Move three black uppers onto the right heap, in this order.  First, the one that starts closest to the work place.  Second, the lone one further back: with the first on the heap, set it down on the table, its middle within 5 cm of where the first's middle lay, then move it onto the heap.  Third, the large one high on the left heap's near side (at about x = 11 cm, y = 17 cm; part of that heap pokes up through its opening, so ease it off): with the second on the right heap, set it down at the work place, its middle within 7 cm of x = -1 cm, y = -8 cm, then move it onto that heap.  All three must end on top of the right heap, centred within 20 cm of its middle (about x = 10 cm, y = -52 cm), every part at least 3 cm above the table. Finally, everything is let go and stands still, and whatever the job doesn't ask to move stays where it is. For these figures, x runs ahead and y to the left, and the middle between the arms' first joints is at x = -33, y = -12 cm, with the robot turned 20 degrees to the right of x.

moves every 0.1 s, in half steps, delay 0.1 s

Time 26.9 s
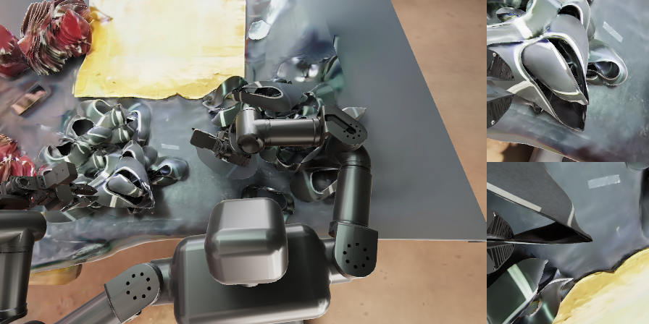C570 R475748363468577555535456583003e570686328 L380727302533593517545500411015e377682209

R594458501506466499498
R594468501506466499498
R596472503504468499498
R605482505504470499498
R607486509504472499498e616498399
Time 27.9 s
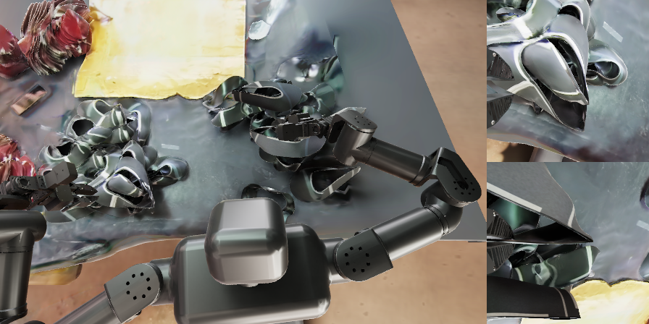C570 R527738369443574536487449585003e624681292 L380727302533593517545500411015e377682209

R555550510500492500498
R525546502
R510536500
R498520498
R497514496
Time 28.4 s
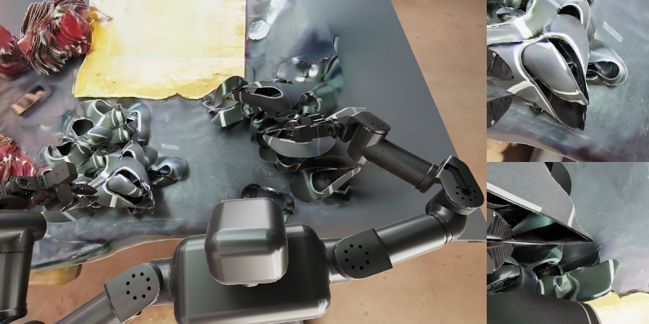C570 R536748371442574533482449584003e627683287 L380727302533593517545500411015e377682209

R498506498
R498504498
hold
hold
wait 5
R500500500500500500514 L507504495502508498516
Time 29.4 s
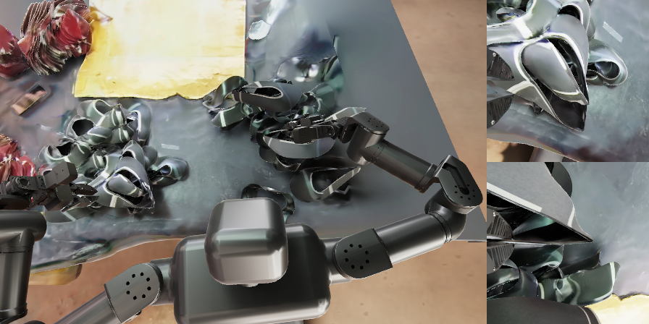C570 R536749371442574533482449584003e626683287 L380727302533593517545500411015e377682209

R500500500500500500513 L515506491503518495516
R500500500500500500511 L532514484507536493512
R500500500500500500505 L547520481510550490500
R506494497 L560530483508556488500e496490509
R509488494 L565536490506556489500e489484526
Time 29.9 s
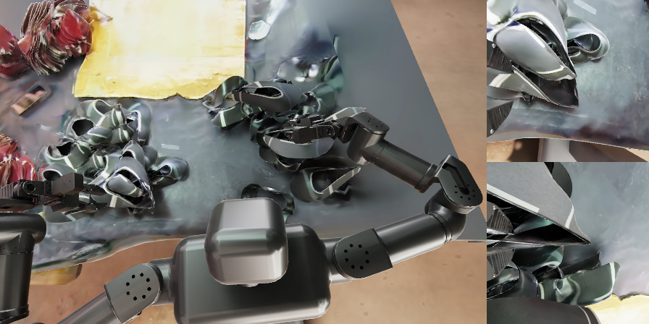C570 R536749371442574533482449584015e627683286 L388730300543590511516504401030e377683209

R520472488 L554534494503542493500
R527458483 L540526497501528496500
R537444481 L520514498500514498500
R541438478 L506506499
R532450484
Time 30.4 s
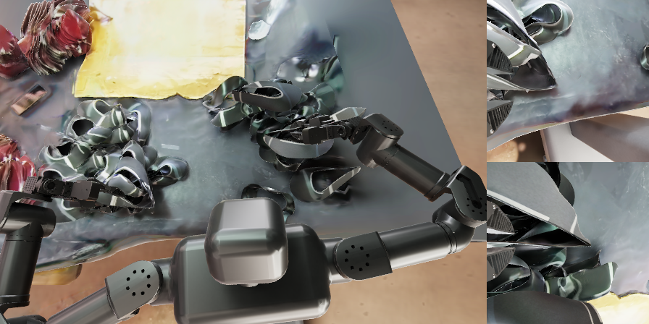C570 R543741367442575532482449584015e630682279 L398735299549587500489507401030e375681214

R520466488
R509482492
R504490499 Le500488500
R500496500 Le500488500
hold
